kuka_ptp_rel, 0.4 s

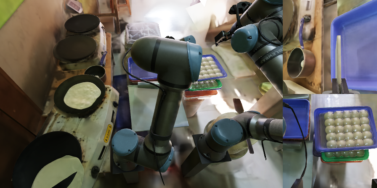R joints -74 -55 -112 -79 82 14, 371 -299 534, 45 -3 -89, 0 -100 4, 88. L joints -114 -117 -100 -41 136 -11, 610 15 274, 44 58 -69, 0 -77 -64, 5. Camera -260 182 1013, 60 -6 -80, -10 -99 0

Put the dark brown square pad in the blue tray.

L: PTP_REL {A1 3.28, A2 -10.08, A3 -2.00, A4 15.43, A5 -0.77, A6 4.55}
L: GRIP(0.3)
